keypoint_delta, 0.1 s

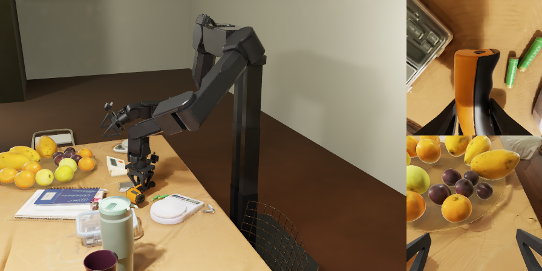R -471 681 1929, -82 52 -22, -33 -13 94, 99. L -242 768 1516, 1 100 0, 84 -1 -54, 36. Base. Camera 817, 0 34 94, 100 0 0

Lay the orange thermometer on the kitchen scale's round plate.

R500500500500500500500500500 L523485473487501509511501493 B500500499
